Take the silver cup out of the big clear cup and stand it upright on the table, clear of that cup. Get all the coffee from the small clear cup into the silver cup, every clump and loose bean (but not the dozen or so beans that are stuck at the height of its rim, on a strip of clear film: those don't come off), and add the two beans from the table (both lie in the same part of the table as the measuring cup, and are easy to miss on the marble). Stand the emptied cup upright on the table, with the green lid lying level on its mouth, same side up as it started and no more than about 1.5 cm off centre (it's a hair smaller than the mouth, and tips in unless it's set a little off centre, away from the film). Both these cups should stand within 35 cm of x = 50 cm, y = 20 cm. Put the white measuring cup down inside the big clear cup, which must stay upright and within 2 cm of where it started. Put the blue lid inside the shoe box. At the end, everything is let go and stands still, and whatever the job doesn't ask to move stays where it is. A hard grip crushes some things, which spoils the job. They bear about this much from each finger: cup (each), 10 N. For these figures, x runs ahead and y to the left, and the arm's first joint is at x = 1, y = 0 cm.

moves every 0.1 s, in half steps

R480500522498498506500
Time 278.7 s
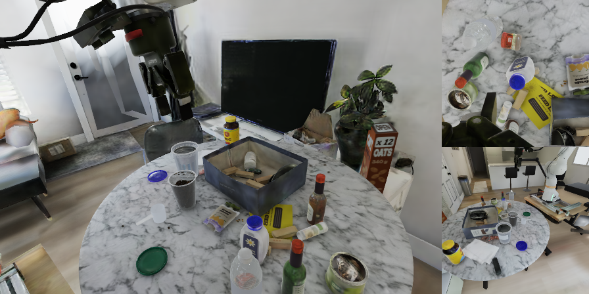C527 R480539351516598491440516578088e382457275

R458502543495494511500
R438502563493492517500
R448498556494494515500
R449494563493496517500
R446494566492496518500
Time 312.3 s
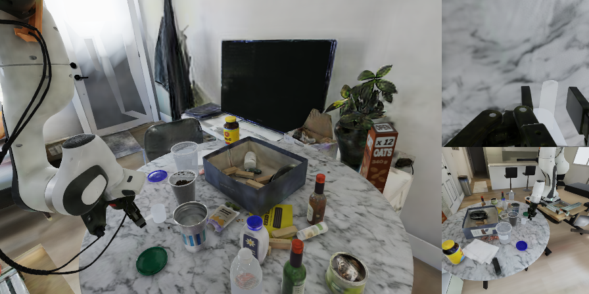C527 R428637389510596525434488574035e412477346

R499522508
R499518506
R498514506
R498512504
R498512504
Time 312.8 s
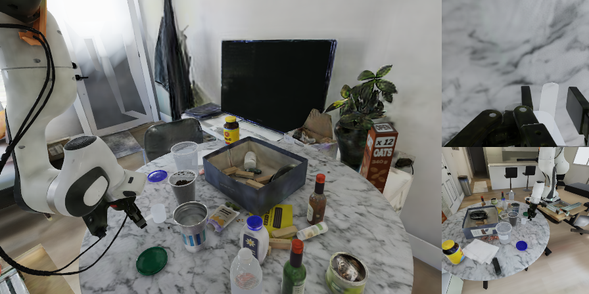C527 R427639390509596525433488573035e412479348

R498512504
R499510502
R498506504
R497502503
R497498503
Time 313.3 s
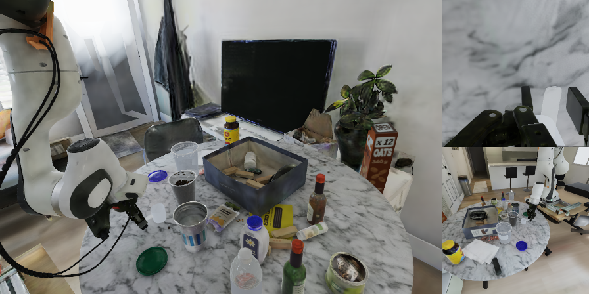C527 R428640390509596525432487573035e413480349

R497498501
hold
hold
hold
hold
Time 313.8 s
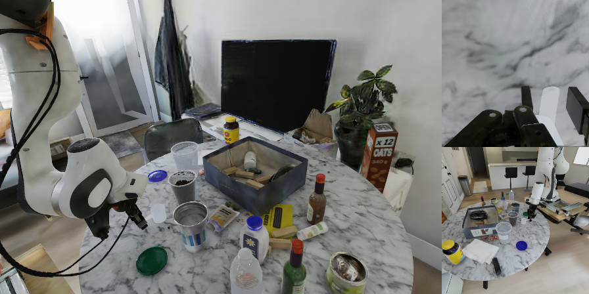C527 R427640390508596525433487573035e413480349

hold
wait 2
R499498497501498498479
R499498497501498498479
R499498497498498499483
R500498496498498499492
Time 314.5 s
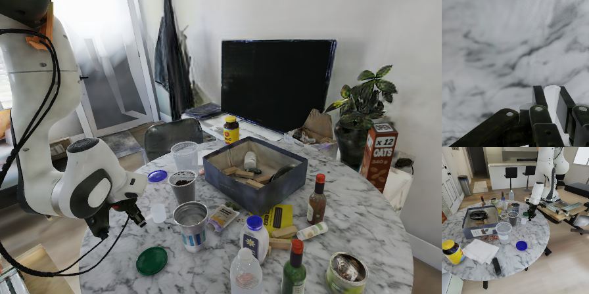C527 R427640391509596526433487573015e413480349

R500498496
R500498496
R502498496
R502498494
R504498495
R504498495
R502498494
R502488496
R502478496
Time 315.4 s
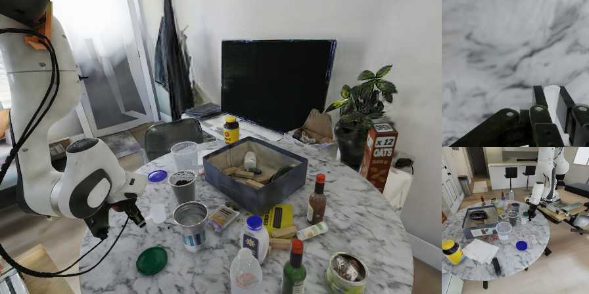C527 R427640390509596525433487573015e413480348

R501468498
R500462500
R499422502494506508500
R499384502491512516500
R498350504488518523500
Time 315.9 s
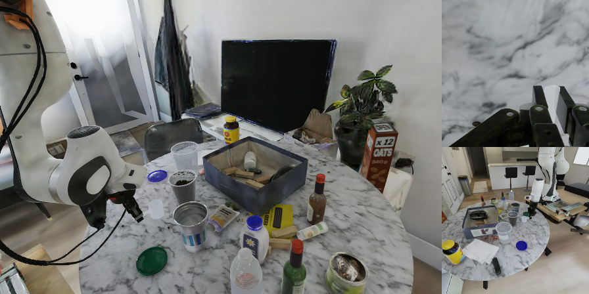C527 R426632390505598521435487575015e413472339

R504324502486524527500
R511360494490520518500e476412333
R513356495487522520500e408428354
R508346501483522525500e362442371
R507340535479526533500e382458406
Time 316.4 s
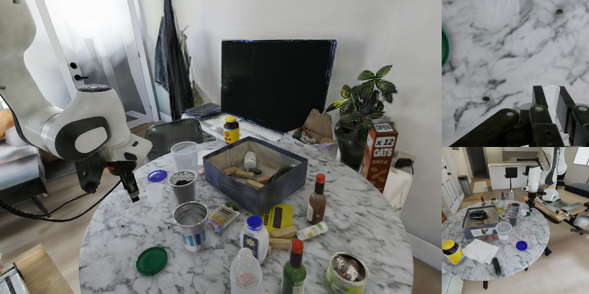C527 R428611390494599513447486584015e411458316

R502368546486518527500e405476437
R510376574488520528500
R512418584491518527500
R513444601490520528500
R516462614492520529500
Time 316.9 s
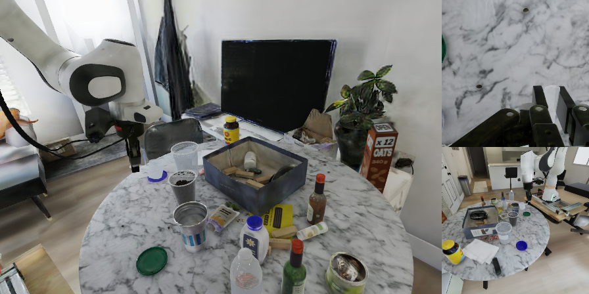C527 R432592399483598505458488590015e403456309

R508482597494516524500
R510490602495516526500
R512492608493518525500
R516490620491518527500
R515490602494516524500
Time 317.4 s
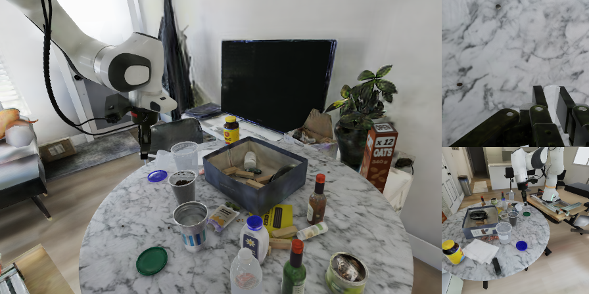C527 R435589412474597501466489593015e419460316

R515492607493516525500
R515494611493516525500
R517490623492518525500e597576574
R512492603493516521500e575566563
R515494607493516521500
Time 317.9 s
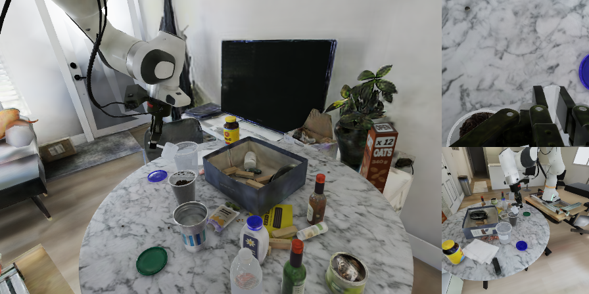C527 R438588426464593500474490596015e432468324

R518494610491516522500
R522490621490518524500
R517492601491514520500
R520496605493516521500
R523496608491516522500
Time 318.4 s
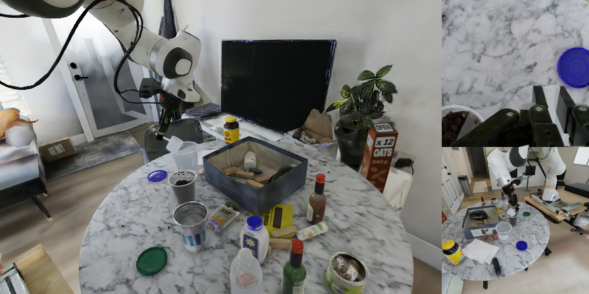C527 R441586439456590497481494598015e440479333

R524492615491518522500
R521494603492516518500
R520498596493516517500
R520500585493514517500
R519498578494514515500
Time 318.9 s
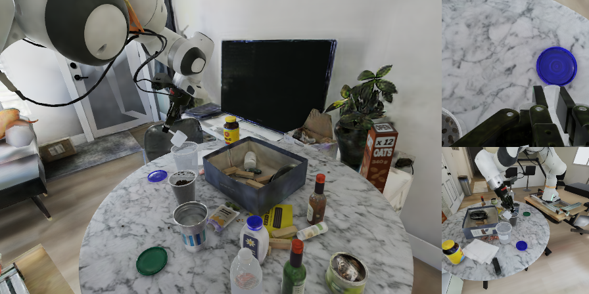C527 R444584451448585496488498599015e445492343

R519498573496512514500
R515500565497512512500
R515500556498510510500
R513500551498510510500
R513500547499510508500
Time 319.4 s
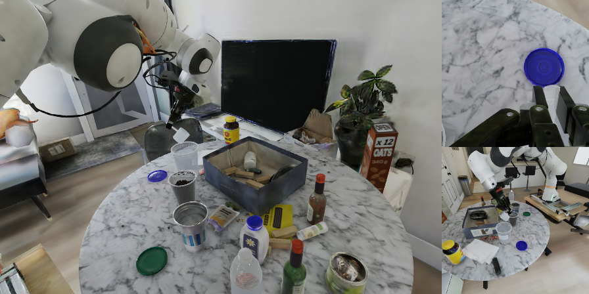C527 R445584457444583495491499600015e445501349

R513500545499510508500
R513500545497510507500
R512502538498510506500
R510504533499508506500
R509504525500508504500
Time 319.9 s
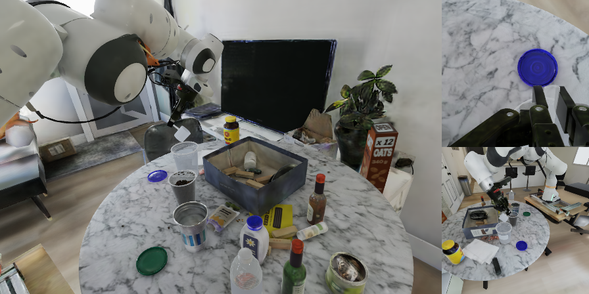C527 R446583461443582495492500600015e445507352

R508504521500508504500
R507502518500508504500
R507500518500506504500
R507500518501506503500
R508496517
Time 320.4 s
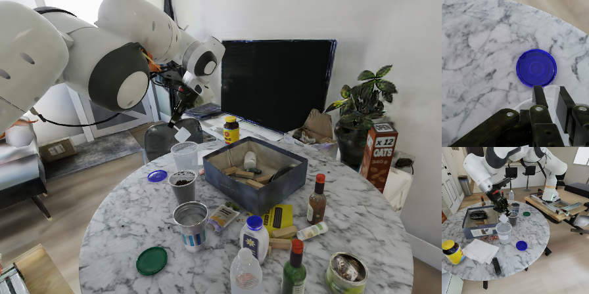C527 R446585462442581496494501600015e445510354

R507492514
R505490509
R503490503
R500494500
R496498498
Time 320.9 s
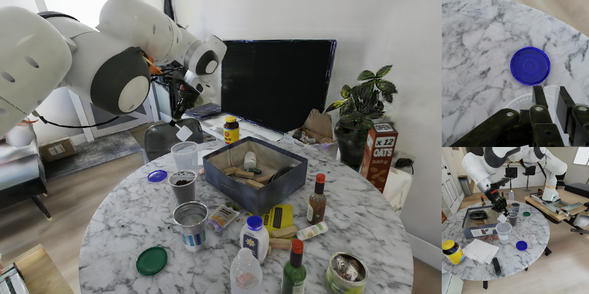C527 R447584464442581497495500600015e445512354

R494500498
R497500497
R497500497
R498502495
R500502496
R500502496
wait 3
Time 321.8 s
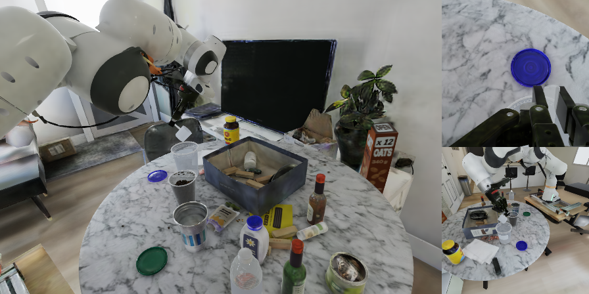C527 R447584464441581497495500600015e445512354

hold
hold
hold
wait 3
R500526500
R500556500
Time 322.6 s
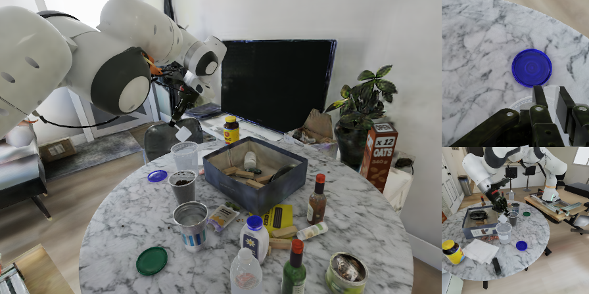C527 R447585463441581497495500600015e445512354

R501584503
R503602503
R504590506
R506592507
R508594508
